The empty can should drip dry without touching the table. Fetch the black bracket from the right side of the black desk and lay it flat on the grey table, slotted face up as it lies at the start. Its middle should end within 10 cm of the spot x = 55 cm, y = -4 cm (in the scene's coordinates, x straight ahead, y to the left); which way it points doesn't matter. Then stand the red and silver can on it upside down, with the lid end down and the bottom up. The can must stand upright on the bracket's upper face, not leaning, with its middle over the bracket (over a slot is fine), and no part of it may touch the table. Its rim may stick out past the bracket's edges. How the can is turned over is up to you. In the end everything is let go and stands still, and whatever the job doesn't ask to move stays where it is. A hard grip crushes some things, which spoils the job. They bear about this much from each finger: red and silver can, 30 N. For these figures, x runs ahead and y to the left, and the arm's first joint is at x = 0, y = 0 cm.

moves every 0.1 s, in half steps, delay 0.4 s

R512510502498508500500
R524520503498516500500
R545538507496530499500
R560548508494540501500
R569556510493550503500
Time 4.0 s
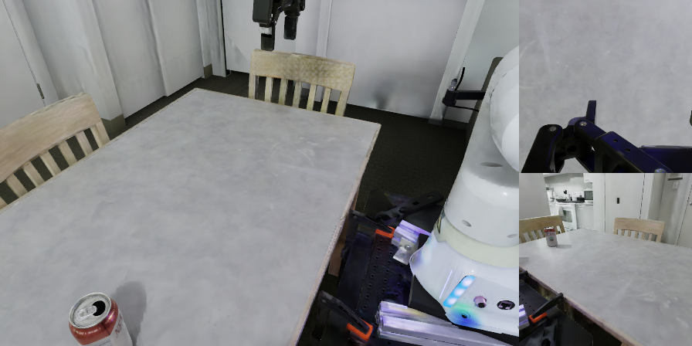C536 R508549402498600496454496411089e608469337

R574556507495554503500
R574556505495556505500
R571554502495556505500
R569552502495558505500
R565552501495558505500
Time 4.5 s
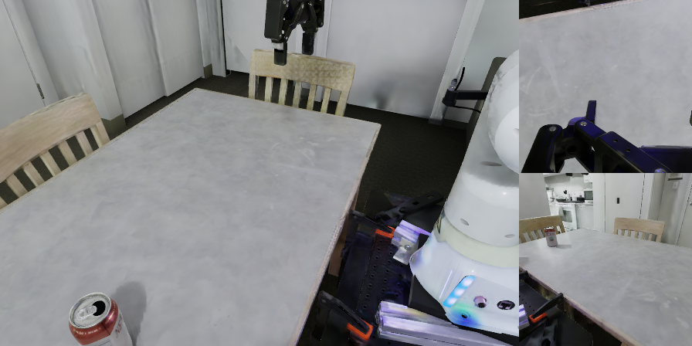C536 R516557404500600493437495422089e609469335

R563550501495558505500
R561550500495558505500
R559548500495558505500
R559548502495558505500
R557548501495558505500
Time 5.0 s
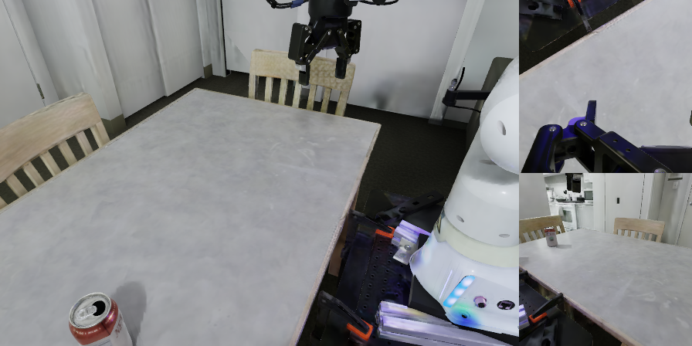C536 R530568406498599489415493448089e611471329

R556548503495558505500
R555548503495560505500
R555546503495560505500
R555546503493558503500
R555546503493558503500
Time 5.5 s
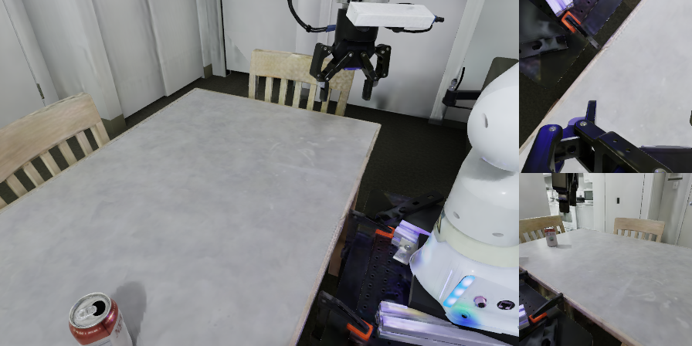C536 R542578408495599486402492480089e611472324

R554548505493558503500
R556552507493560503500
R557554510493560503500
R559556510494558501500
R559556510492558500500
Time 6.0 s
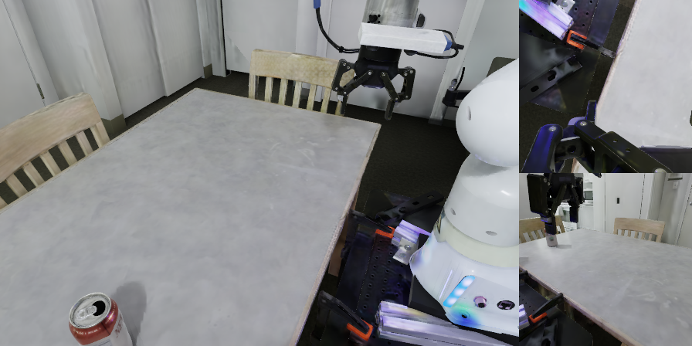C536 R553587409490598484402492516089e608472320

R561558511492558500500
R563560511492558500500
R565562511492560500500
R567562512490558500500
R563560511490554500500
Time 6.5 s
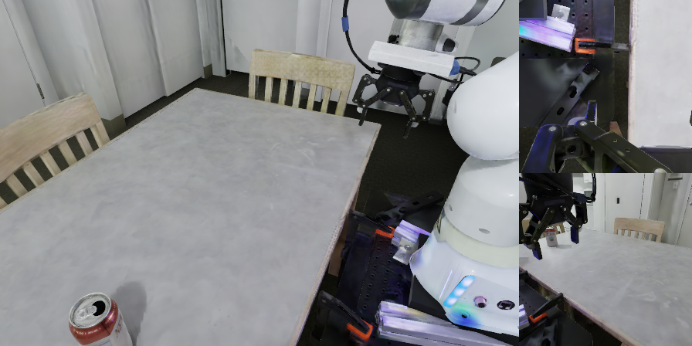C536 R565597410484598485413493549089e603471321

R551548509492542498500
R545542509494536499500
R537534510494532499500
R533530509496528499500
R531526508496524499500
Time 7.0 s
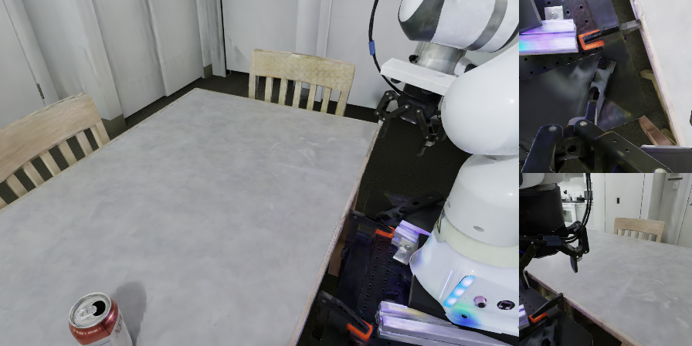C536 R576607412479597487434496575089e598468329

R527520510496520499500
R525516509498518500500
R522514511498516500500
R522512513498516500500
R522512513498516500500
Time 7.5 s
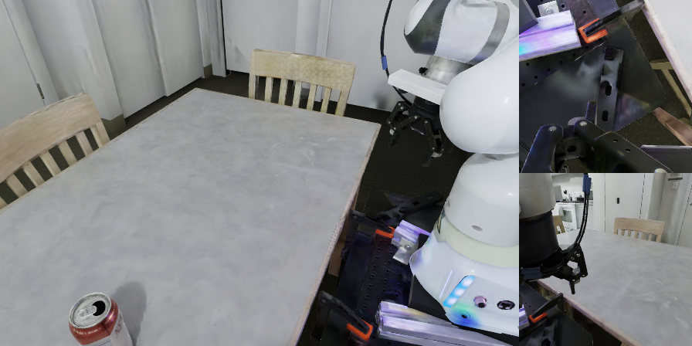C536 R582613412478597487446499584089e596466337

R520510512498514500500
R516506511498510500500
R510504510498508500500
R508500510500506500500
R506500509
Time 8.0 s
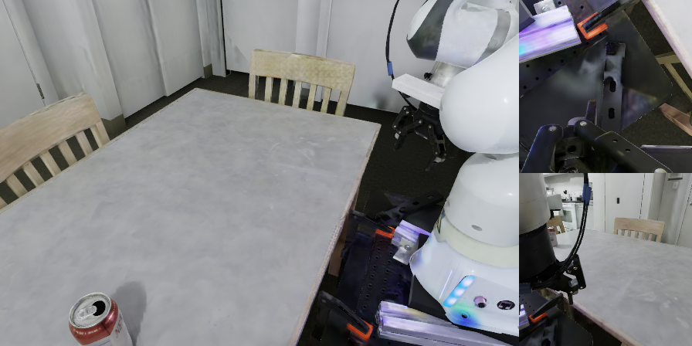C536 R585616412477597488453500588089e596466341

R506498509
R504498509
R503500507
R502500502
hold
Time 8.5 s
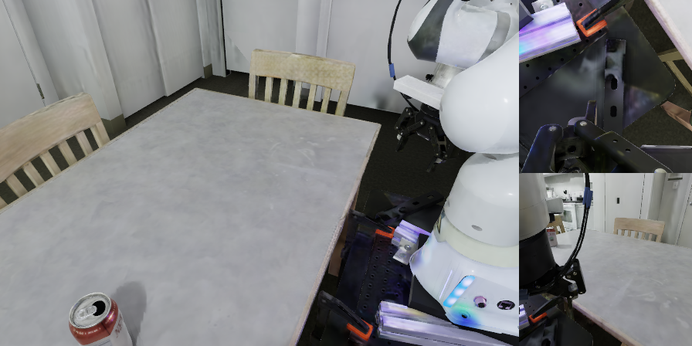C536 R586617413477597488455500589089e595466342

hold
hold
hold
R513520498501500496470
R525540497504498493470
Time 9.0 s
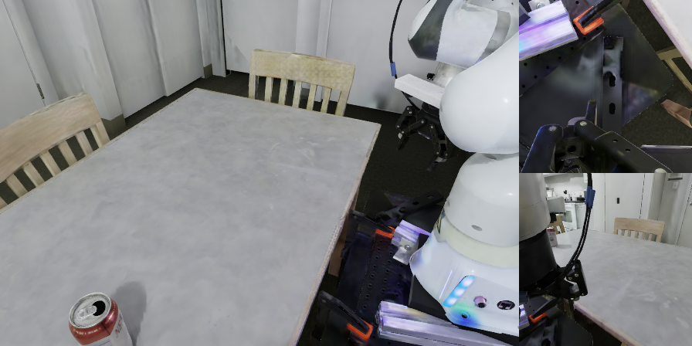C536 R587617414477597489456500590089e595466343

R538564494504496489474
R546582487505494485483
R544592483505492485493
R542592482503490484500
R534570484501490486500
R529564490498488487500
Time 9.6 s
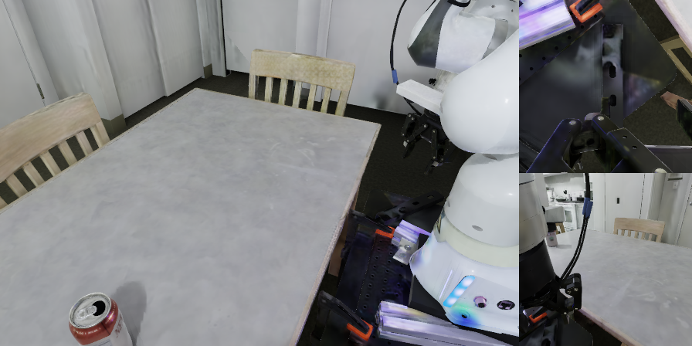C536 R591621415479598492458499591063e594466349

R521558498498488489500
R512548502499490494500
R508546502499490496500
R506540499498492498500
R506536499500492498500
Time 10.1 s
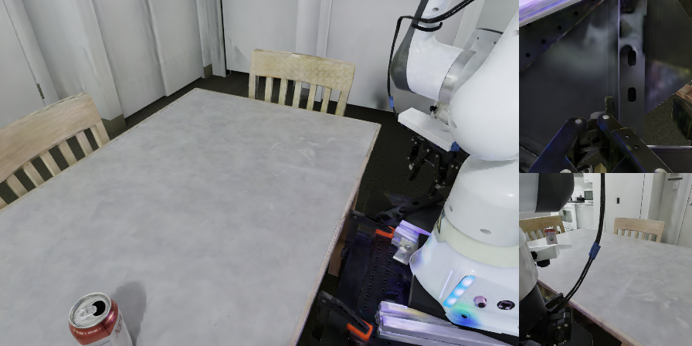C536 R596634412485599494459499591059e584469370

R506530501500492498500
R504524501500492500500
R504522503500494500500
R502520500
R500520500
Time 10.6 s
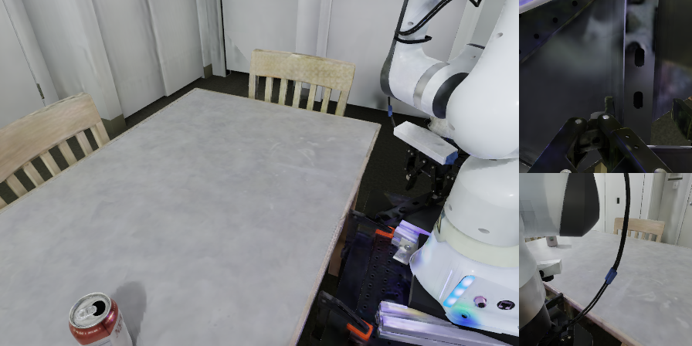C536 R596641412487599494457500590059e576474382

R500518500502494500500
R500512500502494500500
R500508500502494500500
R502504502
hold
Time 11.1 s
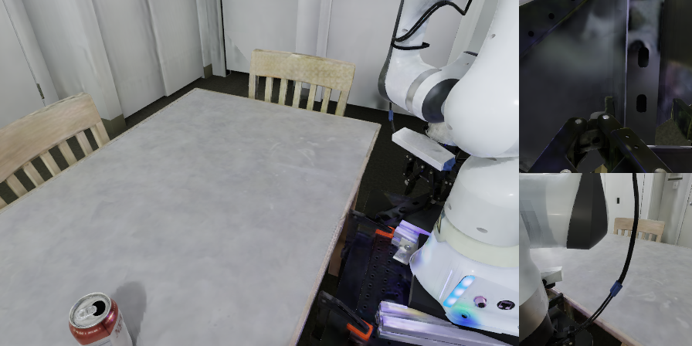C536 R596645412488599493457501590059e575477388

hold
hold
hold
hold
hold
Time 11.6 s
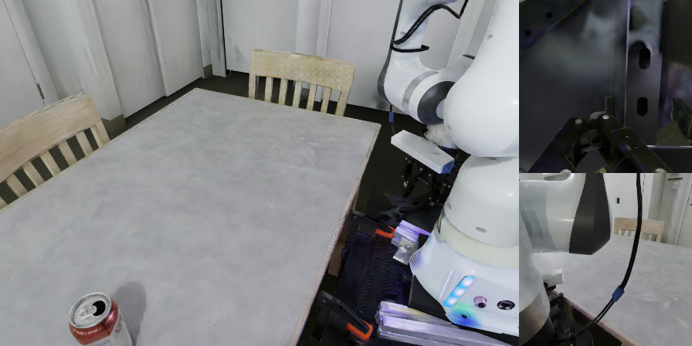C536 R596646412488599493456501590059e574478390

hold
hold
R500500500500500500460
R500500500500500500460
R500500500500500500460
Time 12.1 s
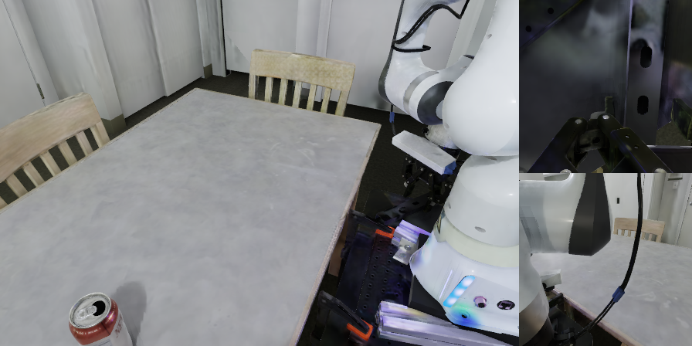C536 R596646412488599494454500589059e575478390

R500500500500500500460
R500500500500500500464
R498500498500500500469
R500500498500500500469
R500500498500500500469
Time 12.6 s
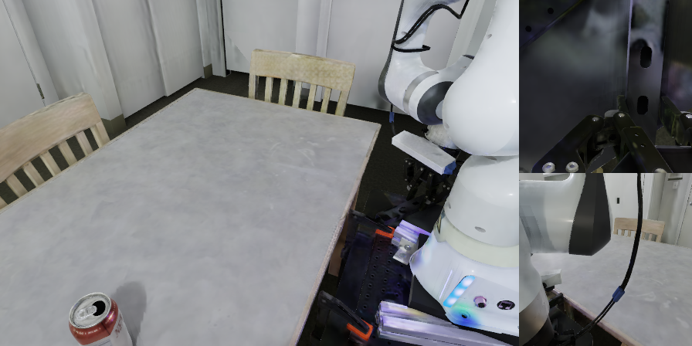C536 R596646412488599494454500589034e575478390

R500500498
R498500498
R498500498
R498500500
R491478502
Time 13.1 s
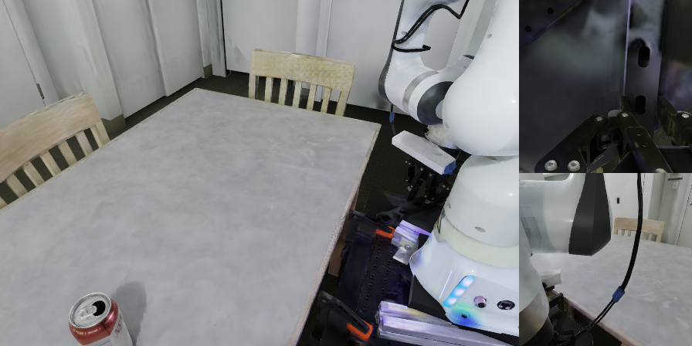C536 R596646412488599494455500589031e575478389

R485456505
R469420510
R452386513
R412372509503500505490e617416279
R375368501505496507490e623428268
R382392490504498509490e610446302
R367414481502496509490e582462339
R366436475502494509490e553476382
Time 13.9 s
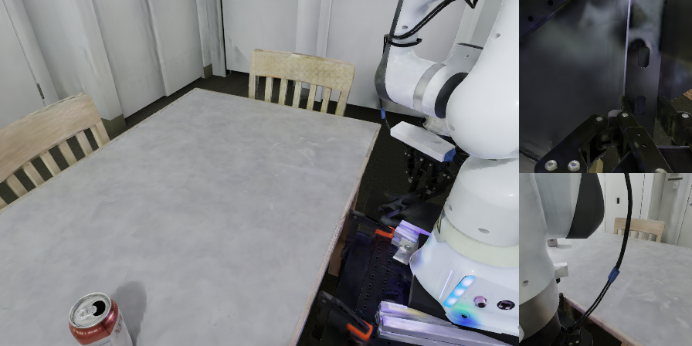C536 R597640415491599491452504588031e577474382

R371458471500492508490
R408478473497494505490
R413490474493492503490
R413496476493492503490
R400496478493490503490
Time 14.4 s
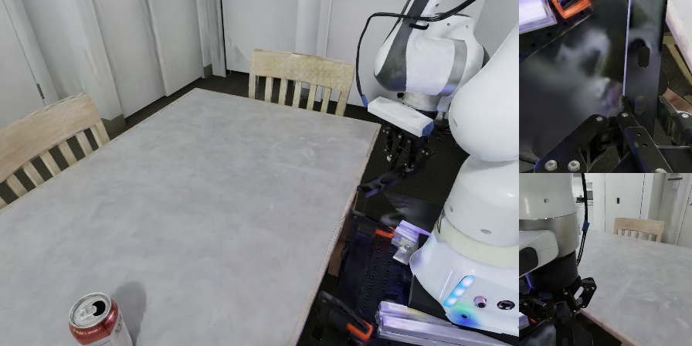C536 R580627418490599495447500585031e587466361

R420496482494494501490
R419498487494494501490
R416500491494494499490
R406502493492492498490
R424502493492494498490
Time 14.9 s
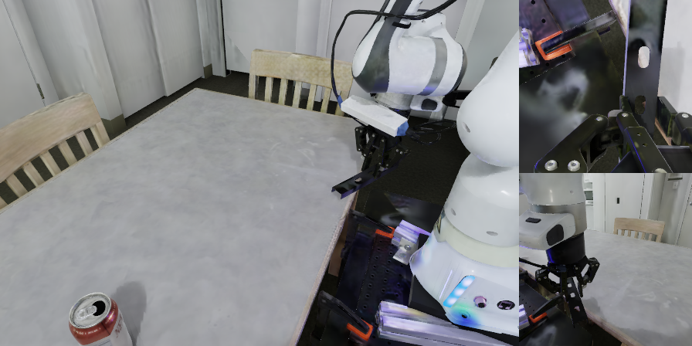C536 R564625416489599494440498580031e585466358

R422504490492492498490
R418506489492492498490
R406504489490490498490
R425504489491494496490
R420506490491494496490
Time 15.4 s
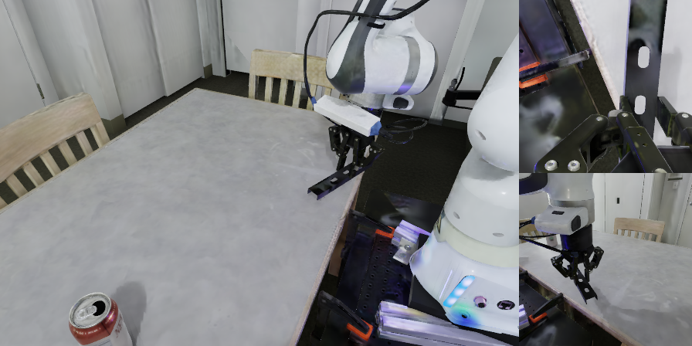C536 R549624416489599494435497576031e580466359

R417506489493492496490
R406506489493490496490
R425504487491494496490
R423506486491494496490
R418506489491494496490
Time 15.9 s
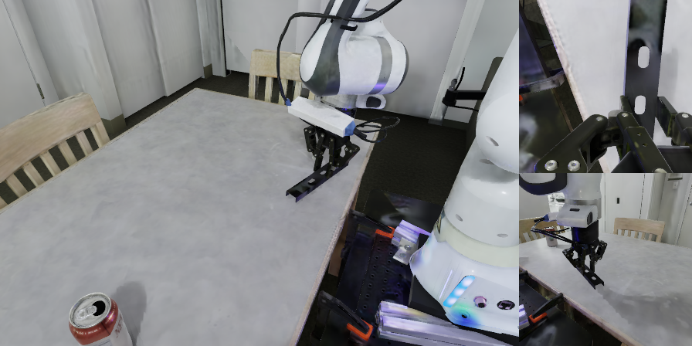C536 R535624415489599494429497570031e574467361

R406504489493492496490
R427504489493494496490
R423506488493494496490
R421506488491492496490
R408504489491490496490
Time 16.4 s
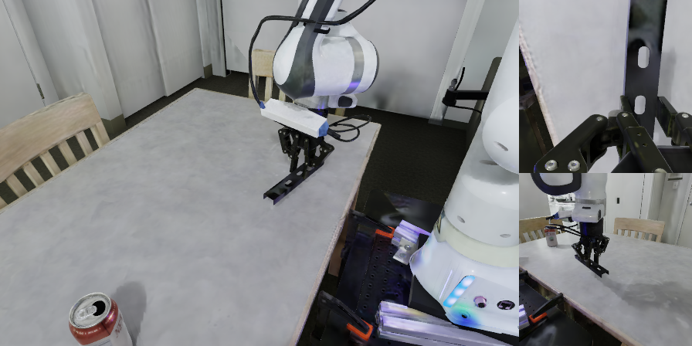C536 R521625415490599493423497564031e567469364

R427504489491494496490
R424504491493494494490
R422506490493494494490
R410504490493490494490
R431504490493494493490
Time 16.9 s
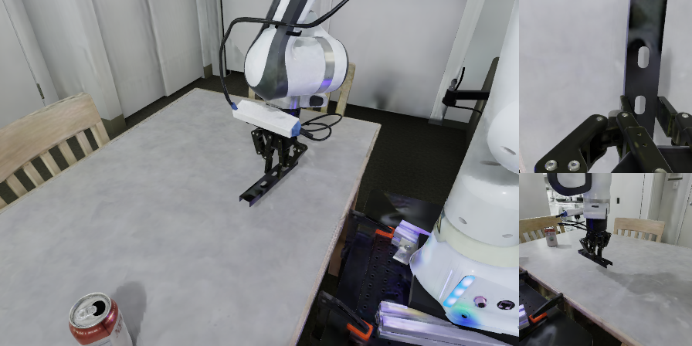C536 R506625415490599491418497558031e560471365

R428504493495492493490
R426504495496492491490
R415504495496490491490
R434504495495492493490
R434518495495492493490
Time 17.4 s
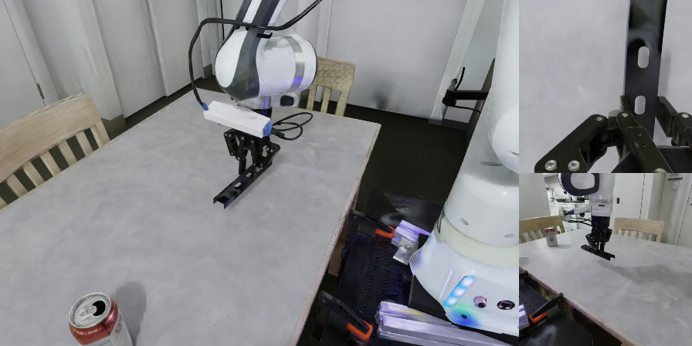C536 R491625414490599490415496552031e553474367

R433530497496492491490
R431536496496490491490
R447530497496494491490
R464538499496496491490
R482542498496498491490
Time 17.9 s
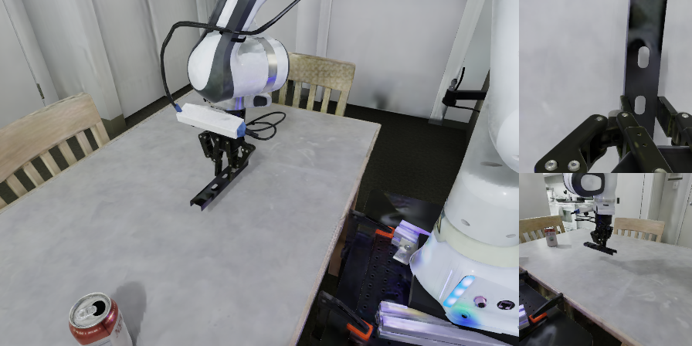C536 R477626413490599489411496546031e547478369

R490544500498500491490
R492540498498500491490
R492530500499500494490
R493524503
R493520503
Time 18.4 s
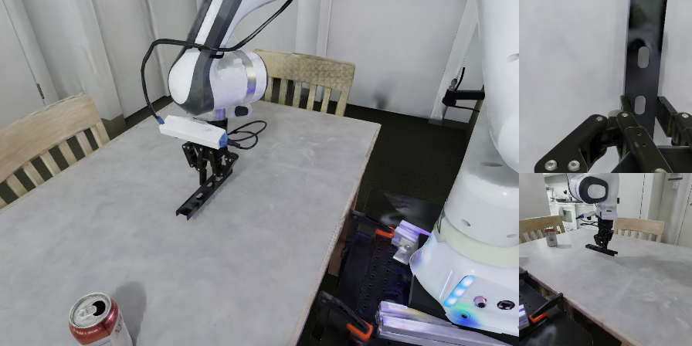C536 R469633413491599488409497542031e539484372

R496518501
R498516502
R498516502
R498518502
R498514502
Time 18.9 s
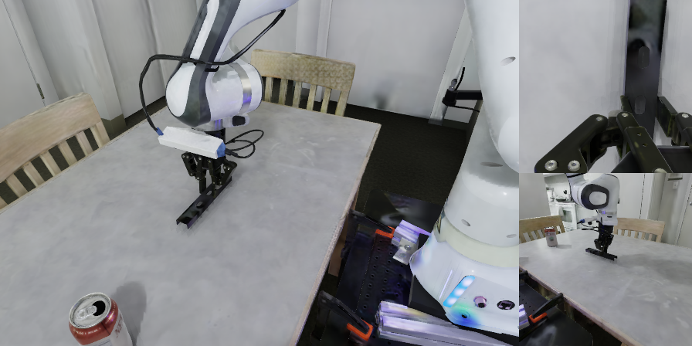C536 R468638413493599487409499542031e535487374

R498510502
R497506504
R498506502
R498506502
R500506500
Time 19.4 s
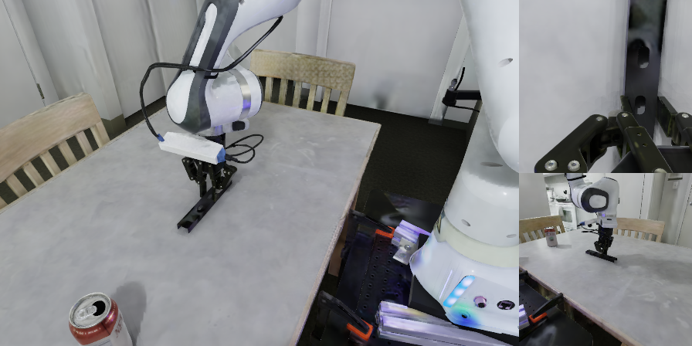C536 R468641413494599488409499542031e534489375

R502506500
R504506499
R504506499
R504506499
R504506499
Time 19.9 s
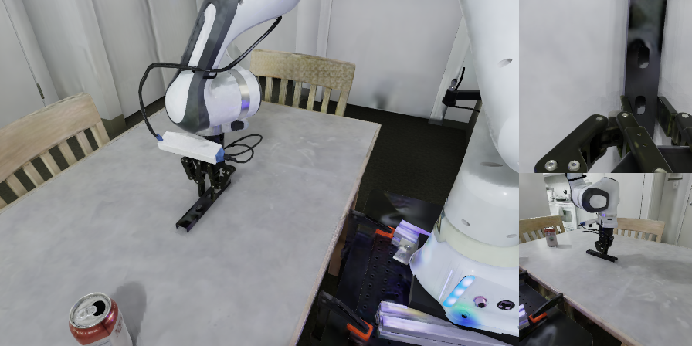C536 R468641413493599488409499542031e534489375

R504506499
R504506499
R504506499
R504506499498500498523
R504506499498500498523
